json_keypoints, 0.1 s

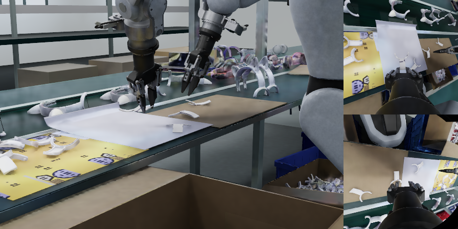R 405 -131 88, 32 27 -91, 21 92 34, 44. L 440 119 83, 10 -44 -90, -49 -81 34, 27. Camera 38 1253 323, 28 -94 -21, -96 -29 0
{"right": {"points": [366.9, -163.0, 197.0, 398.0, -160.4, 76.8, 411.3, -101.6, 98.7]}, "left": {"points": [428.7, 171.8, 190.5, 428.9, 100.7, 91.0, 451.5, 138.3, 75.1]}}

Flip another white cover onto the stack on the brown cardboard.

{"right": {"points": [368.0, -177.5, 209.5, 402.7, -154.7, 92.4, 413.8, -99.5, 124.2]}, "left": {"points": [430.8, 179.5, 206.4, 430.9, 99.2, 115.5, 446.5, 125.8, 98.8]}}
